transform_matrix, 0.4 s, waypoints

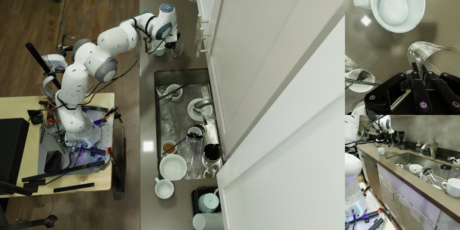R 568 466 103, 12 16 -98, 68 70 19, 8. Camera 477 -586 1220, 4 45 -89, 100 -8 0
matrix: -0.720 0.684 0.117 0.568 0.693 0.703 0.158 0.466 0.025 0.195 -0.981 0.103; gripper: 0.008

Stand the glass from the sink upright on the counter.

matrix: -0.702 0.699 0.139 0.576 0.713 0.688 0.139 0.462 0.002 0.196 -0.981 0.103; gripper: 0.000
